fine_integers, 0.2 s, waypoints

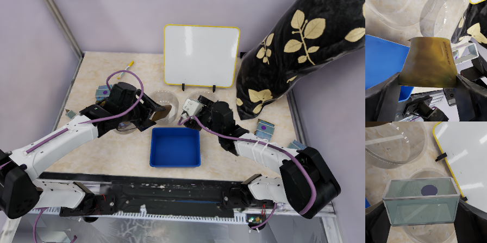R 329 -116 145, 74 58 -35, 66 -51 54, 74. L 287 34 185, 55 -48 -69, 40 -57 72, 67. Camera -123 -47 864, 49 -2 -87, -5 -100 0
32864,-11621,14511,-20401,-15334,-17802,7445,28724,3382,18503,22466,8041,4975,6750

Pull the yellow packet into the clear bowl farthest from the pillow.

30912,-10529,12511,-25156,-11381,-14159,3409,30047,10328,17503,25014,7001,7436,6502
